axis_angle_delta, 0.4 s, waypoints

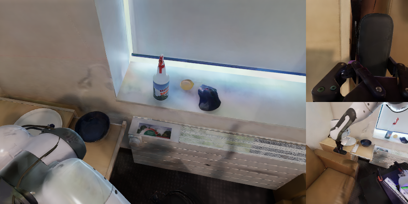R 575 416 28, -6 7 -100, -76 64 9, 52. Camera 9 -3 988, 53 -30 -79, -49 -87 0

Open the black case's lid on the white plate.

position: -0.3 -0.3 0.0; rotation: -0.71 0.70 -0.09 0.4; gripper: 1.2
